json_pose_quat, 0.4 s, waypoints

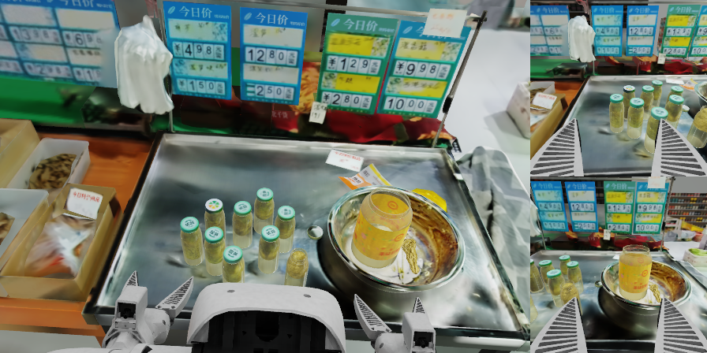R 334 -258 270, 92 1 -38, 1 -100 2, 119. L 349 229 271, 93 -2 -37, -3 -100 0, 114. Camera -142 1 1055, 73 2 -68, 6 -100 3
{"right": {"position": [0.334, -0.258, 0.270], "rotation": [0.003, 0.831, 0.011, 0.556], "gripper": 0.119}, "left": {"position": [0.349, 0.229, 0.271], "rotation": [0.006, 0.828, -0.012, 0.560], "gripper": 0.114}}

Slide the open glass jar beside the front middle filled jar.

{"left": {"position": [0.374, 0.171, 0.252], "rotation": [0.024, 0.830, -0.038, 0.555], "gripper": 0.102}}
